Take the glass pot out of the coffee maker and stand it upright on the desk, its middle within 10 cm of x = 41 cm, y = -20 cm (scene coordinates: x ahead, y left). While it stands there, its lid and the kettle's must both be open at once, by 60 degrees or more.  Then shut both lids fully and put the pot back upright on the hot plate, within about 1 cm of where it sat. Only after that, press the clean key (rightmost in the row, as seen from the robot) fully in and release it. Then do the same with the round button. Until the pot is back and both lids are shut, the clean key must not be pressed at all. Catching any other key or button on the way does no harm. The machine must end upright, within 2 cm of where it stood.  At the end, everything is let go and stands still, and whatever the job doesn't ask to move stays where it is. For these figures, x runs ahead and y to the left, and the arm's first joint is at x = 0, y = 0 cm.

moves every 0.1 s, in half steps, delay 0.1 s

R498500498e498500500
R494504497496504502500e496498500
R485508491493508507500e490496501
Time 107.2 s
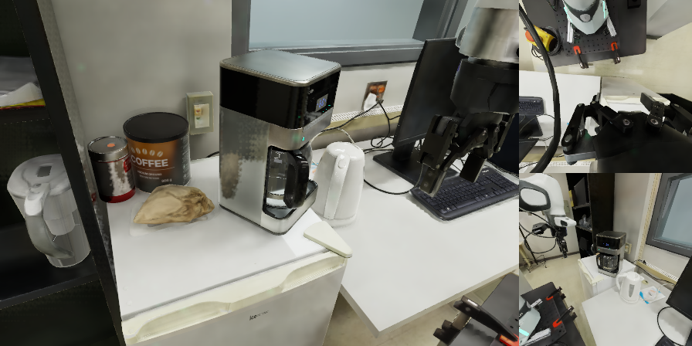C532 R570561337499600493412496452088e653473256

R475512486487514511500e484494502
R464514483483520514500e476490502
R454518486480528518500e468488503
R446520487478534520500e460486504
R439522490474540523500e454484506
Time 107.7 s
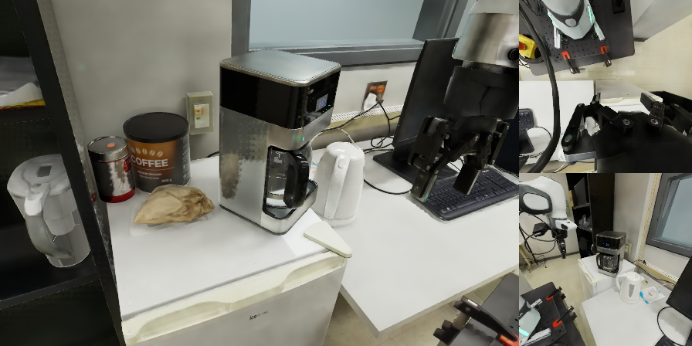C532 R565563333491598483410485460088e651472257

R433522494472544525500e451482509
R428520501470550525500e447482513
R425516509468556527500e443480516
R423514518467560527500e442480520
R425512529465566528500e442480524
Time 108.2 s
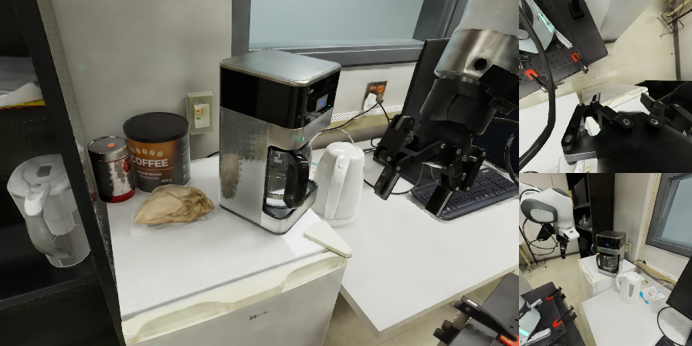C532 R551566331465588469408461495088e642469259

R428512543463570528500e440480528
R433512557461574528500e441480532
R441512570461576528500e441482536
R450512581458580526500e444482540
R461514592458582524500e448484543
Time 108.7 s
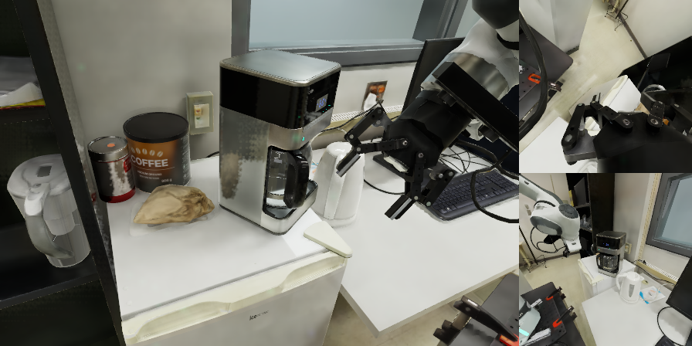C532 R540567338437572470423449539088e634466263

R473518599458584524500e450486545
R488522606458584522500e454488547
R503526608458584522500e456490546
R515530611458582520500e458490548
R527536610458582520500e463492550
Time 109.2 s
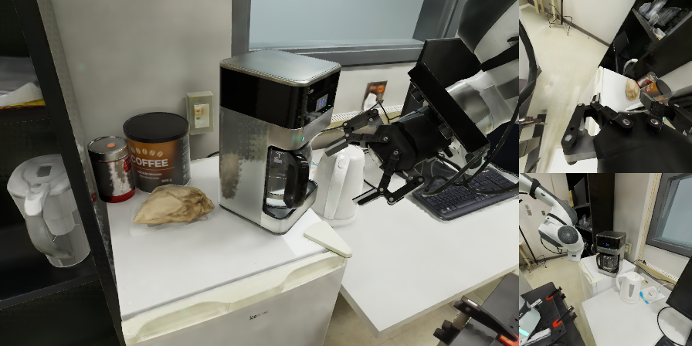C532 R536570356416554493464455582088e626463271

R538540605458580518500e467494549
R548544598460578518500e473494549
R553546587461574516500e476496545
R558546579463568514500e480498542
R559546569465564513500e482498538
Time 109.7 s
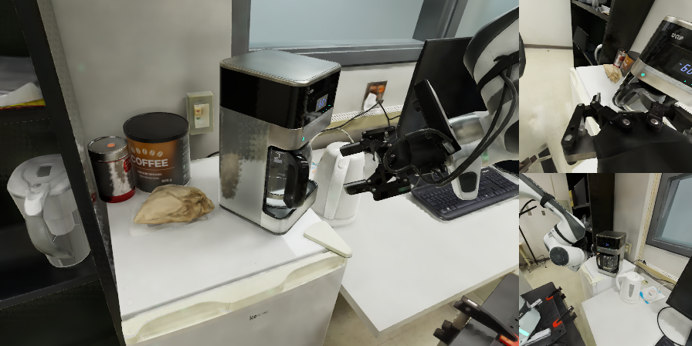C532 R543577373414544524514475596088e621462280

R558542559467558513500e485498536
R555540549471552511500e487500531
R550536539475546508500e491500527
R543532532479540508500e492500521
R535524525482532506500e493500515
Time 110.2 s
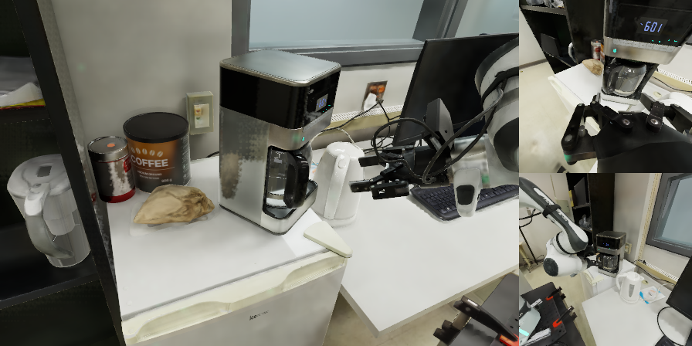C532 R553584383421544544546493589088e619462286

R524516516486522503500e495500509
R515508511490514503500e496500502
R509504507494510501500
R507500507496508500500
R505500506496506500500
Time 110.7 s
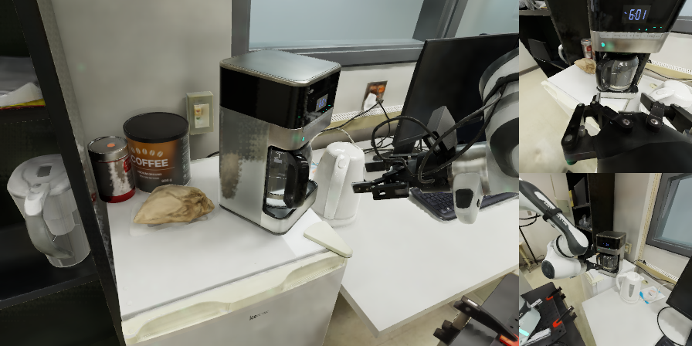C532 R556587385425545549554499584088e618462288

R505500506496506500500
R505500506
R503498506
R500496504
R500496504
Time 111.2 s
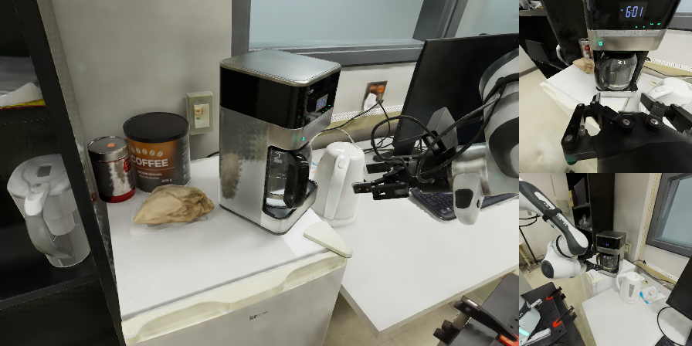C532 R557587385426545550556501583088e618462288

R498494504
R498494504
R498496502
hold
hold
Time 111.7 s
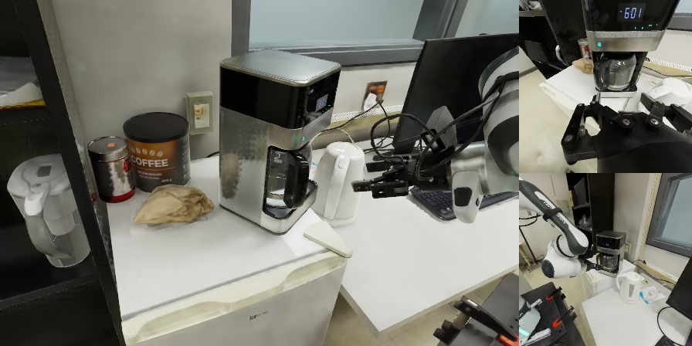C532 R557587386426545550556501583088e618462288

hold
Re500500498
R500498498502496498500e502500496
R500498496504494496500e502500496
R499496494507488493500e503500494
R497496490511484491500e505500493
R497496488515478487500e507500491
R497494486517474484500e509500491
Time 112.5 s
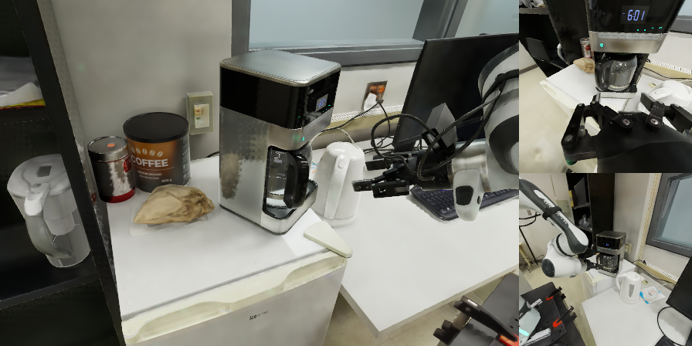C532 R556586385425546548552496585088e618462287

R498494484520470482500e513498491
R498492484524468480500e515498490
R498490482526464479500e517498488
R498490480528460477500e519498488
R498490478532456477500e521500488
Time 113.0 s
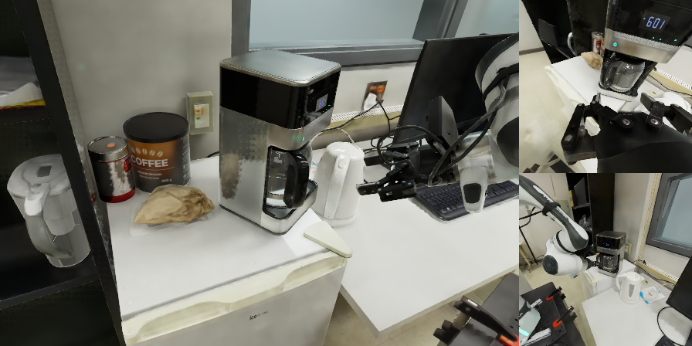C532 R556585383423549541537482591088e619462285

R500488476534454475500e523500486
R502490476536450474500e525500486
R503488474537446472500e527500485
R505488473541444472500e528500483
R509490473543442472500e530500483
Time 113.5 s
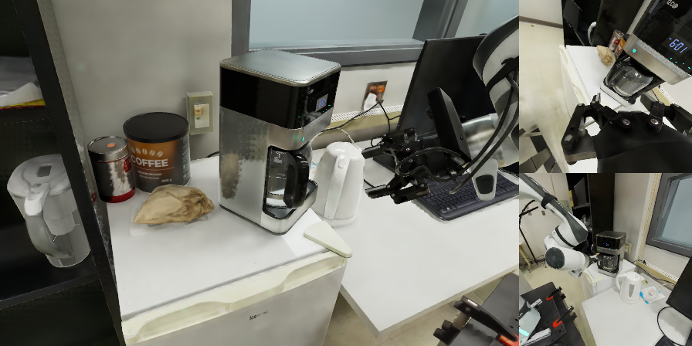C532 R557582380422555529506460591088e623462281

R511490471545440471500e533500485
R513490471545436471500e537502484
R515490470547434471500e539502486
R519490472547430471500e541502486
R522492474549428471500e543504488
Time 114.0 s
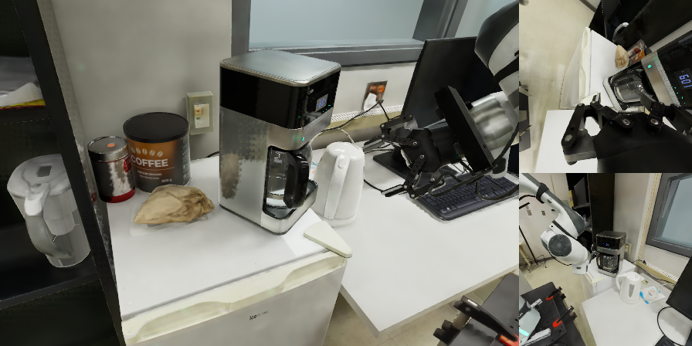C532 R559579376425563518466440572088e628462277

R526494475551426471500e545504490
R528494477552424473500e549506491
R528496477552422473500e551506491
R530496479552420473500e554508493
R532496483554418473500e556508495
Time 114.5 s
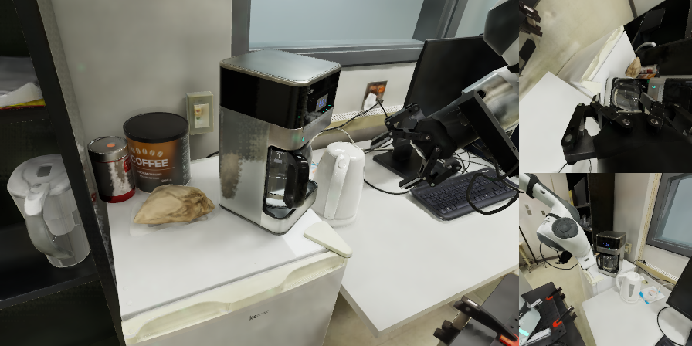C532 R564575375433574509430434528088e636463274

R535498485554416473500e558510496
R535498487554416473500e560512498
R537500490552414473500e562512502
R537502492551412471500e563514506
R538502496551410471500e563516510
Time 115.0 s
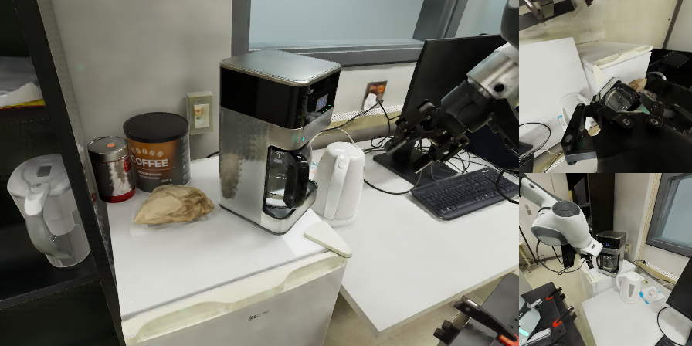C532 R571572376447584507420452463088e646466272

R536504498549410471500e564516514
R534506503550408473500e566518518
R533508505547408471500e566520522
R531510507547408471500e565522524
R529510509547408469500e565522526
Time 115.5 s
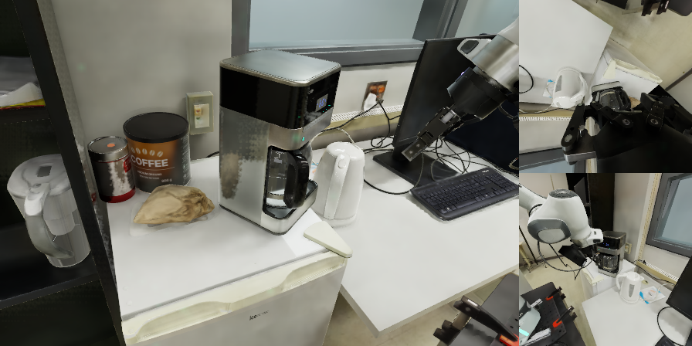C532 R576569379458590512442484420088e656469273

R525512512547408469500e563524530
R523514514545408469500e564526534
R519516514543408470500e564528538
R518520516543408468500e562530540
R514520517543410468500e559530545
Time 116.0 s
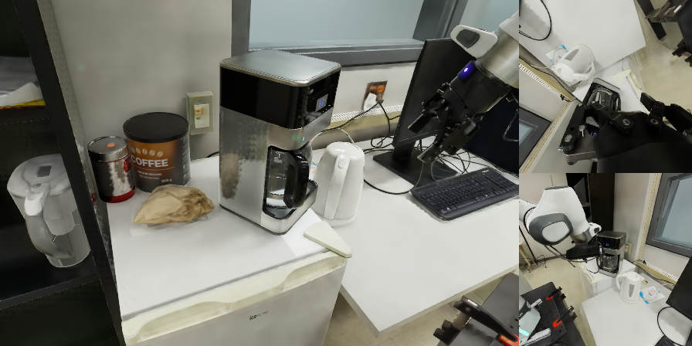C532 R580567383466591523490521403088e667473277

R510522517543410466500e557532547
R508524517543412466500e555534549
R504528518541414466500e553534551
R500530516541416466500e549536553
R495532515541416466500e548536556
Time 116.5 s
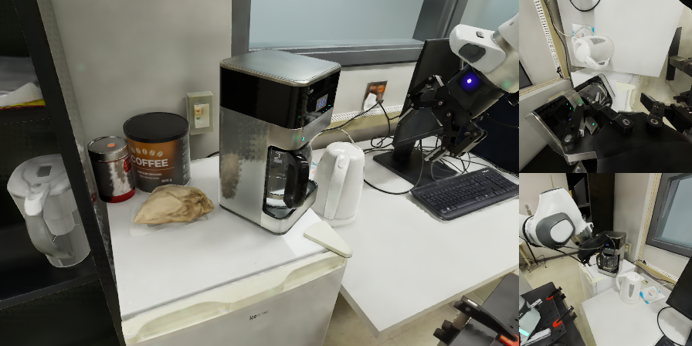C532 R580567388469589535541546421088e677479283

R491534513541418466500e544536556
R489536511539420466500e542538558
R485538510539424466500e538538559
R483538508539426466500e536538561
R480540506539428466500e532538561
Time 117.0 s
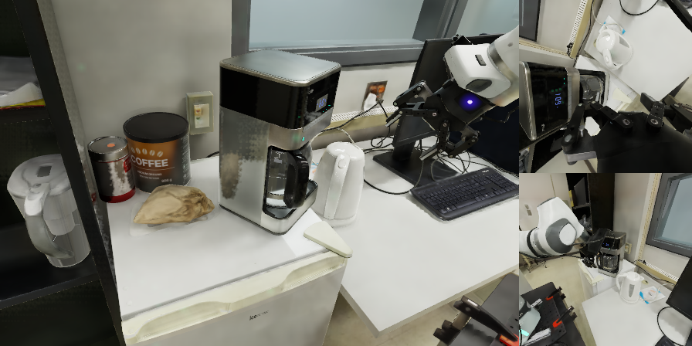C532 R577569391467583545577551463088e684485291

R478540504537430466500e530540561
R476542502537432468500e526540560
R476542500537434468500e524538560
R476544498535438470500e522538558
R476544496533440471500e520538556
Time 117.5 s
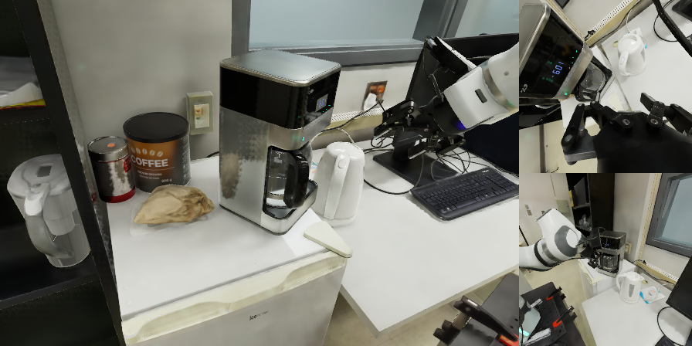C532 R571572391461576552591541508088e689491299

R473544495533444473500e515536555
R473544495532446473500e513536553
R475544492532450475500e511534551
R477544492530452477500e509532549
R479544492528456477500e508532545
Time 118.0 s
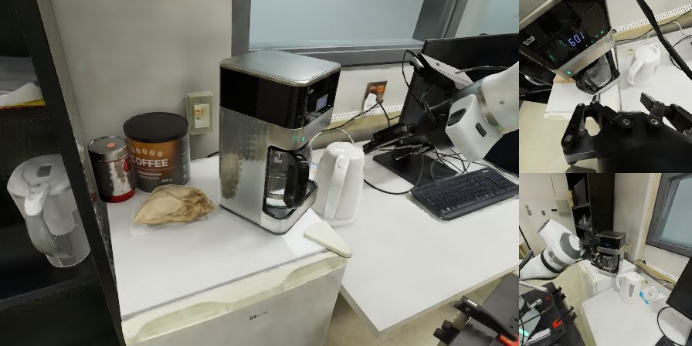C532 R565576389454570554587525542088e692496306

R481542492526460479500e506530542
R483540492522462480500e506528540
R485540491520466482500e504526538
R487538493518470482500e503522534
R489536495517474484500e501520532
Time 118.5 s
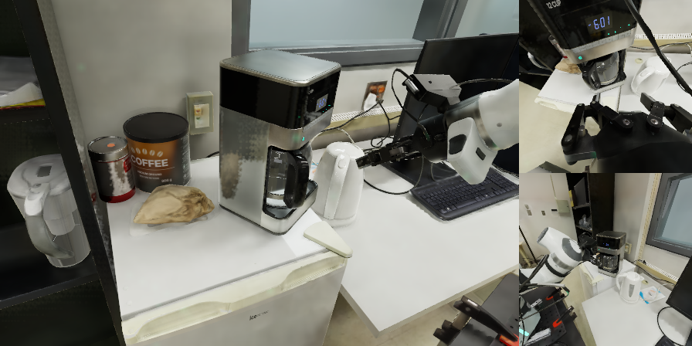C532 R561579386448566554578511561088e693500311

R492534497515476485500e501518528
R496534498513480487500e500516524
R500532500509484489500e500512520
R502530502507488489500e500510516
R504528504505490489500
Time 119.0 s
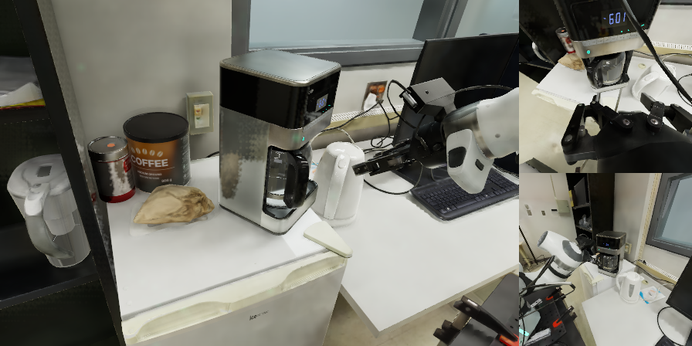C532 R559580385446564554573505568088e693502314

R506528503503492490500
R506528503503492490500
R506528503503492490500
R506524503503494492500
R504518504501496494500
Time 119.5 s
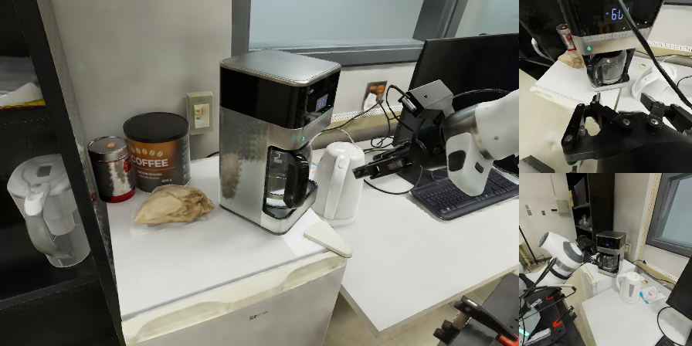C532 R559582385446565553571502570088e693503314

R502510504
R502504502
hold
hold
hold
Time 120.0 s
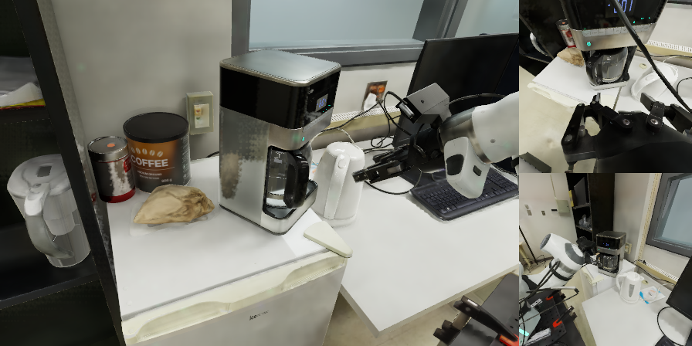C532 R559583385446565553570501571088e693503316

R488506501502486502491
R474512501503470506491
R462518500503456510485
R456520504503450512491
R452518505505448512485
R452516505505446512491
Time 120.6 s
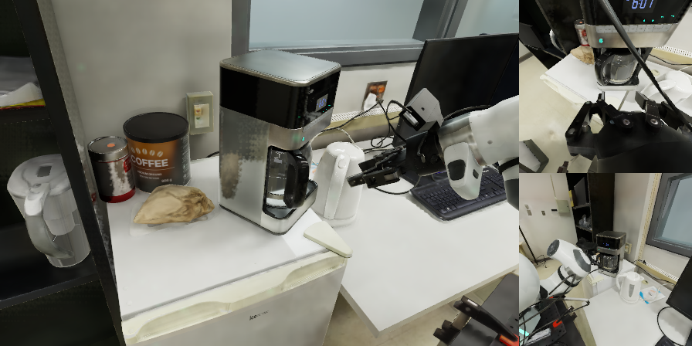C532 R554586385434562541554502584068e691506323

R452516505505446510485
R452516507505446508491
R453514511507446507485
R453510511507448505491
R449510513507452505489
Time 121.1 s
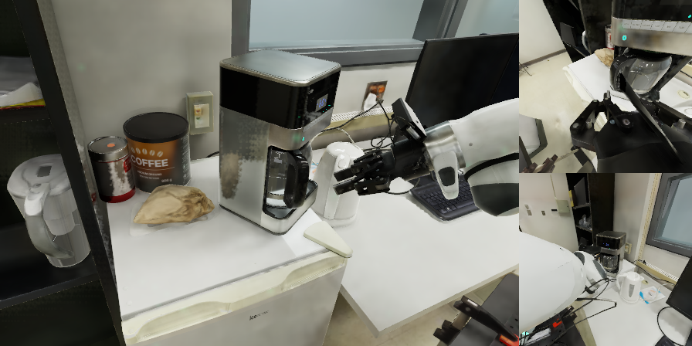C532 R546591384418555517522503597045e677504340

R447510513506456503495
R443516512506464503500
R443520510504472502500e417526558
R454516506500482502500
R460512506496490504500
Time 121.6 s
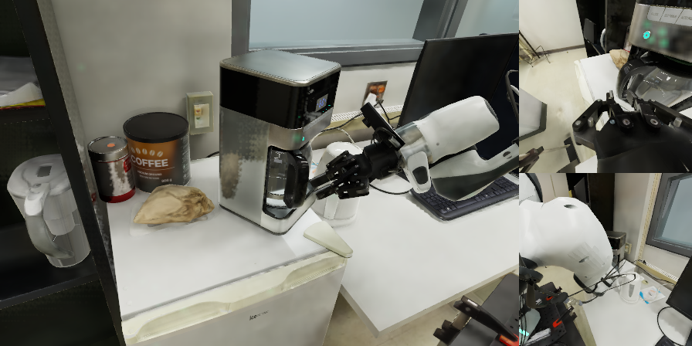C532 R535597384416555498496498600037e656504354

R464510505492494505500
R470510503492496505500
R478504500490498505500e492532519
R478502500492500505500e496530517
R480498502492500505500
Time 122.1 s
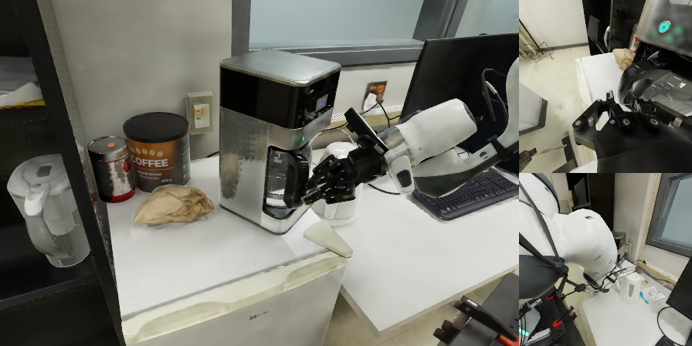C532 R530600384417555495492497600037e651507358

R476496504493500507500
R474496505492500505500
R472498503492500505500
R476498502494500503500
R482498502494502503500
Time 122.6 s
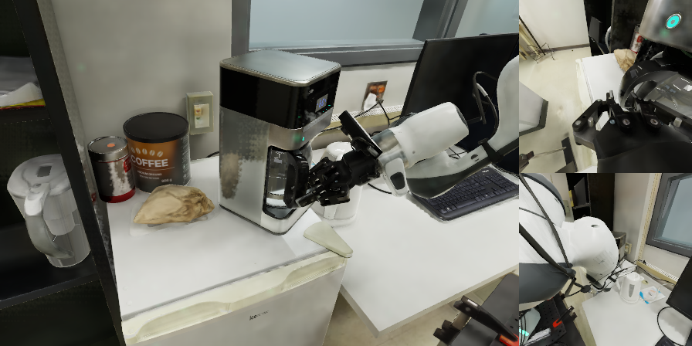C532 R527602384416554493491498600037e650510360

R490496505494502503500e501516506
R495496507494504503500
R495494509494504503500
R491488507494504505500
R490486505494504505500
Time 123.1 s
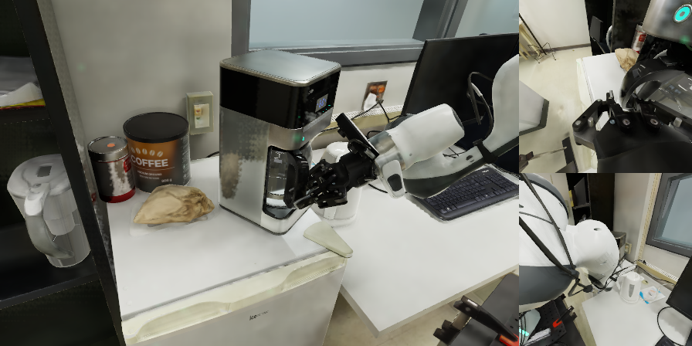C532 R527603384416554492490499600037e649512361

R494490503
R500494502
R504498502
R504500502
hold
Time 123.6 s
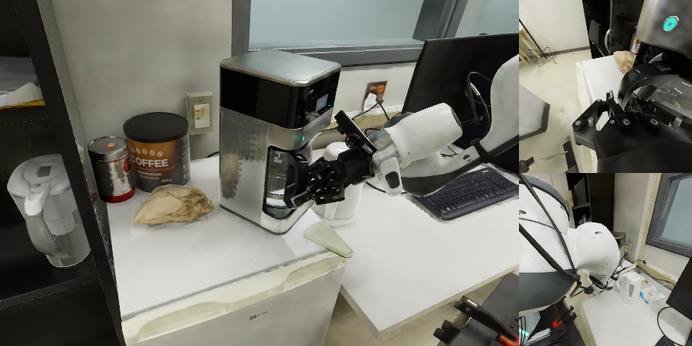C532 R526601385415552493492501600037e649513361

hold
R500498496
R500498496
hold
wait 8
R502500498502498498480
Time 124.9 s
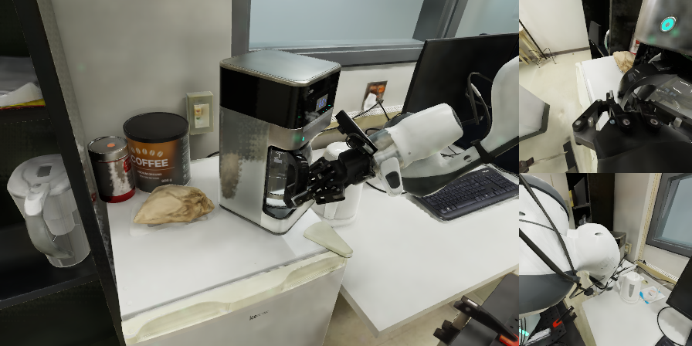C532 R526601385415552493492501600037e650513361

R502500498502500498480
R494500497502498498482
R483500494502496498491
R475500494502496498483
R469500495502494498484
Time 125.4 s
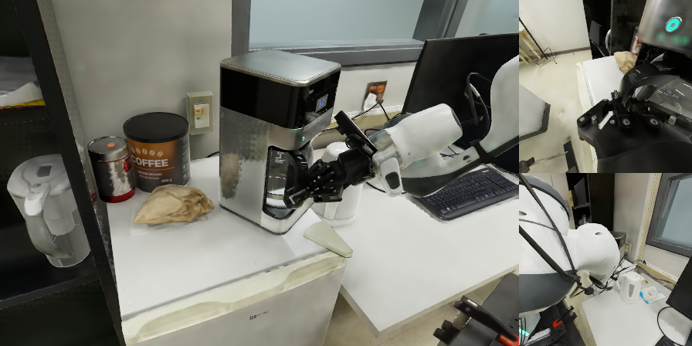C532 R525601384415552492491501600016e649513361

R476498500502496498485
R484498506500498498486
R493492509504500500486
R497484508506502499486e505490493
R506480501508502499490
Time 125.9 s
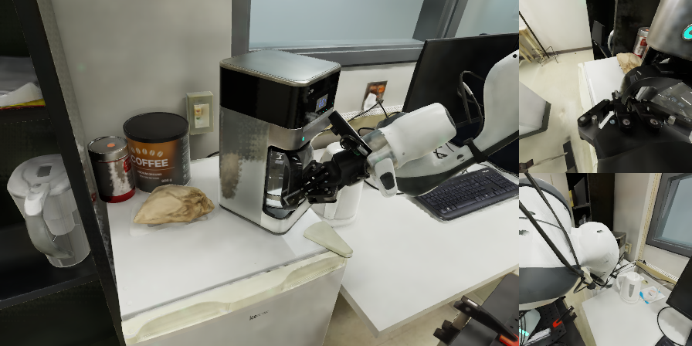C532 R522601382415552490489500599014e647513362

R516476496510502499490
R532476483508504499490
R546476475506506499490
R554478457506516499490
R557480442506524499490
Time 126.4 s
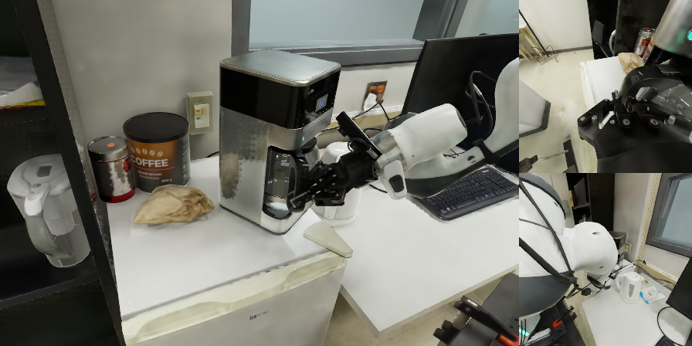C532 R526600379415553492490499599014e653512359

R545482447506522499490
R540482434506524501490
R533482428506528503490
R525480427507530505490
R520472442505538508490
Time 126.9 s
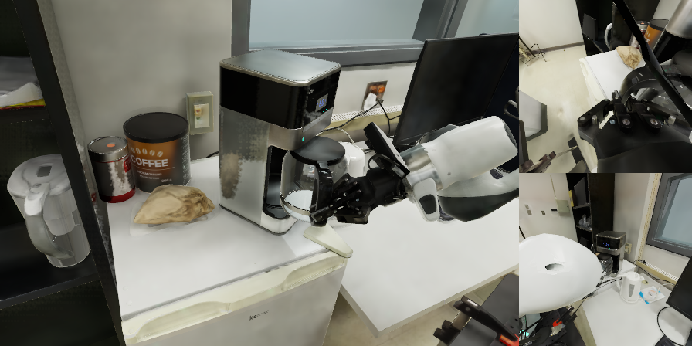C532 R536600368418556506505497600014e673512349

R515466464503546510490e642630406
R506456495503554512490e624644410
R498448516503556514490
R492436537505558514490
R487432552505558514490
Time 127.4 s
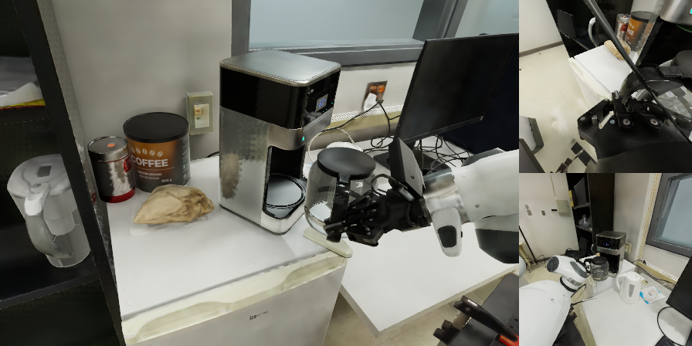C532 R541601362424558529532496594014e692526336

R494436561505558512490
R502442566505558512490
R519450570505558510490e505526493
R533458573507558509490e502500498
R552468575507556507490
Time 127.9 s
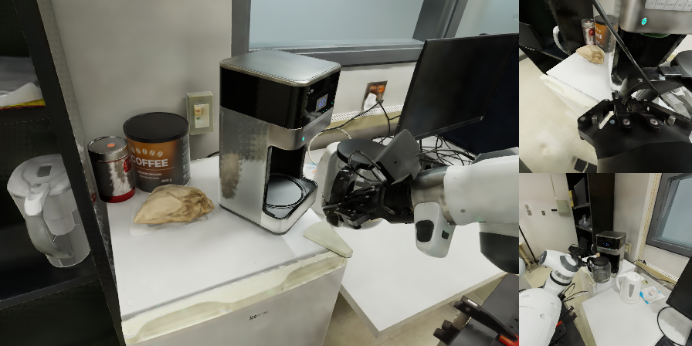C532 R542596372438556554563496577014e696538332

R566478576507554505490
R560484560506542503490e501452488
R568488560506538503490e502442482
R574490559508538501490
R580496562510538499490
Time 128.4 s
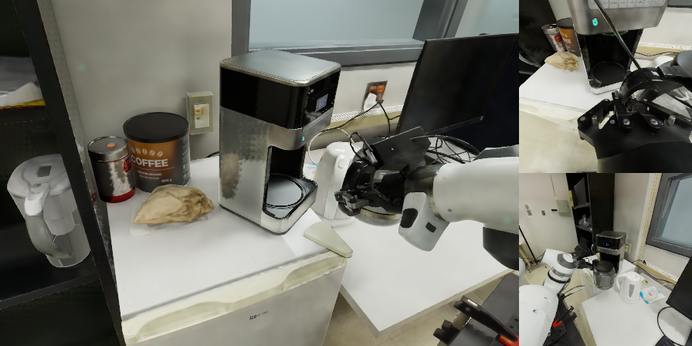C532 R552597383454556569583499556014e697535331

R585498564510540499490e498438482
R585498564508540499490e496440484
R585500564508540499490
R585498568510538497490
R581498570508538497490e484440500
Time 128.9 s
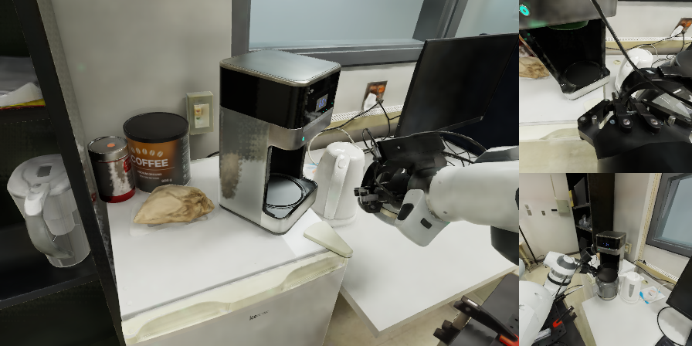C532 R566601393473556578594498535014e697527328

R575496567508536499490e478438504
R560494556508528499490
R551496549508524497490
R540496542506520497490e467436515
R534496539506518497490e464436520
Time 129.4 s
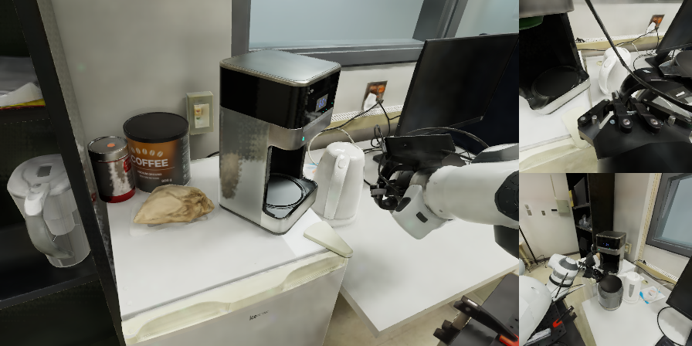C532 R578603402487554583599498517014e695521328

R528496537504516496490
R524494536506514495490
R519490534506512495490e458440522
R517490530506512495490e458440520
R517490530506512495490
